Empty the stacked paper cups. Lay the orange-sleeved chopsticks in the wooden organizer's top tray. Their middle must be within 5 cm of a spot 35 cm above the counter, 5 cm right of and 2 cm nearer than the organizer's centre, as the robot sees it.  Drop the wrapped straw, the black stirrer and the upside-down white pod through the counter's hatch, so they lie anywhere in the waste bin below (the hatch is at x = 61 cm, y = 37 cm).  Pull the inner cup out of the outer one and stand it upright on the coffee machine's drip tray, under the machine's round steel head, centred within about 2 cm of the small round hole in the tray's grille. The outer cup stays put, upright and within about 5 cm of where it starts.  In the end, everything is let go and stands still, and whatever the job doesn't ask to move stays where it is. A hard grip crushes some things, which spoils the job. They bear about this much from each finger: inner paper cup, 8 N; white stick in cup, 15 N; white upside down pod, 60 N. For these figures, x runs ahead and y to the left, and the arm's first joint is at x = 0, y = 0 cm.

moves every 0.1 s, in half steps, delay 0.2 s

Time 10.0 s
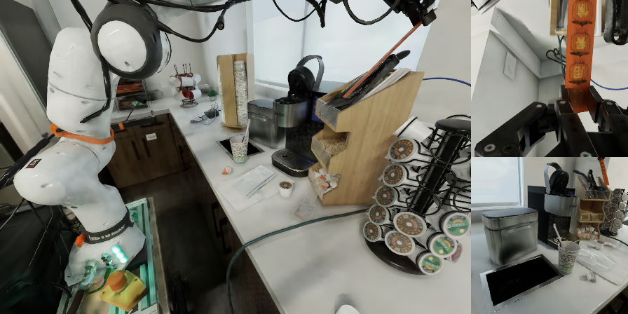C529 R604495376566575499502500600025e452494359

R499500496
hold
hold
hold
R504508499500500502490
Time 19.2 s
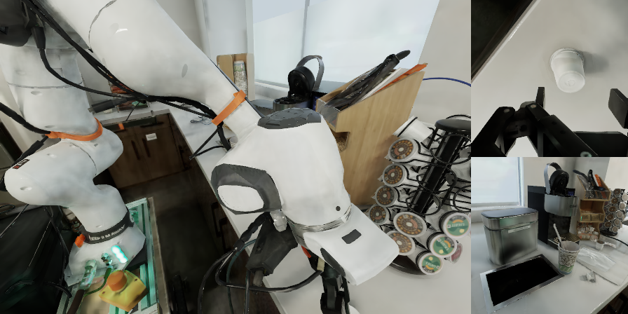C529 R541603291531594486542499591070e432480341

R520558485
R520542485
R518532487
R514520489
R511512492
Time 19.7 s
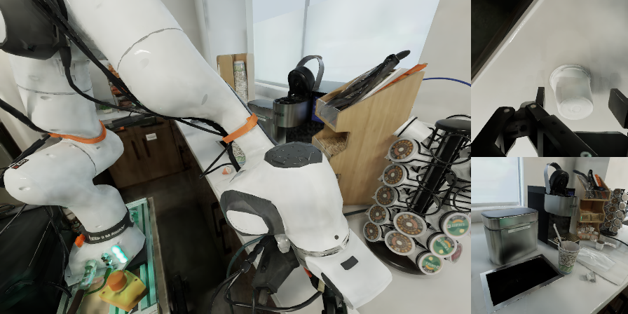C529 R543614291531594486543500590070e440485339

R507506493
R505504493
R503504493500498500460
R503506495500498500460
R502504498500498500460
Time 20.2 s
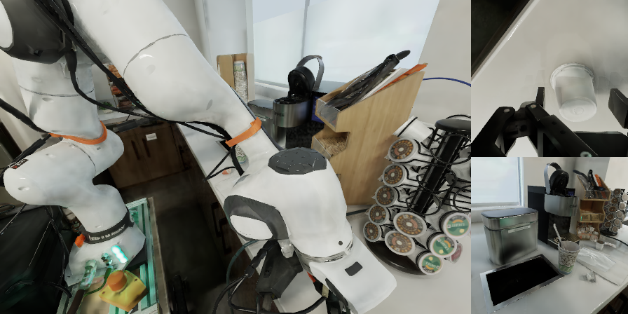C529 R544615290531594486542500591068e441486338

R502502500500500500460
R500500502500500500460
R498500502500500500460
R498500502500500500461
R498500502500500500461
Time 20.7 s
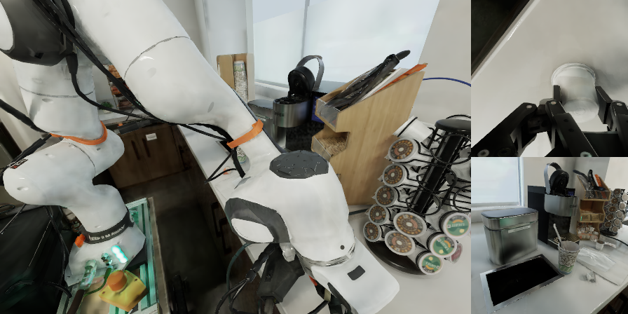C529 R544616289531594486542500591039e442487338

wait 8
R496486503
R492470503
R484434511
R476398516
R460386549501490504490
R443386581501482506490
R426412626501470506490
